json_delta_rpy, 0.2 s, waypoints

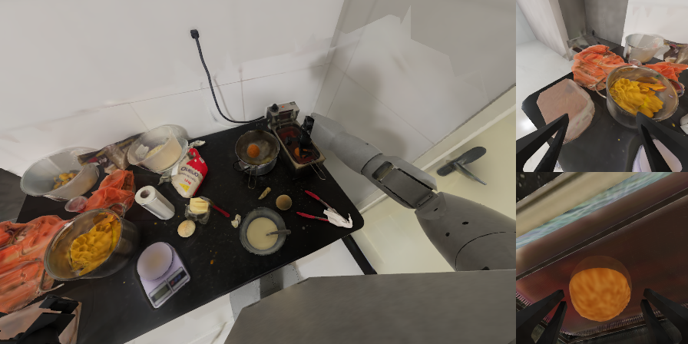R 663 -409 101, 1 0 -100, 93 -37 1, 88. L 292 588 285, 64 64 -42, 71 -71 0, 89. Base. Head -20 58. Camera 178 36 834, 51 -19 -84, -34 -94 0

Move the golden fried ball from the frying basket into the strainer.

{"right": {"position": {"x": -0.6, "y": 1.1, "z": -1.5}, "grip": 0.93}, "left": {"position": {"x": 0.0, "y": 0.0, "z": -0.2}, "rotation": {"roll": -0.1, "pitch": 0.0, "yaw": 0.0}}, "head": {"pan": 0.0, "tilt": 0.1}}
